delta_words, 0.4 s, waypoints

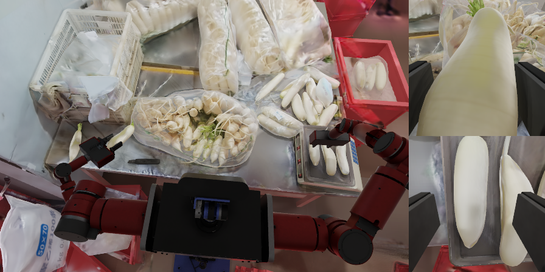R 601 1102 520, 12 98 15, 99 -11 -11, 59. L -431 1105 535, 64 29 71, 76 -8 -65, 59. Camera 1317, 1 89 46, 100 -1 0

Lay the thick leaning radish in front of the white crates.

R right 0 tipaway 0 close 1 L left 122 down 86 away 43 tipnear 7 ccw 23 tipleft 4 close 41
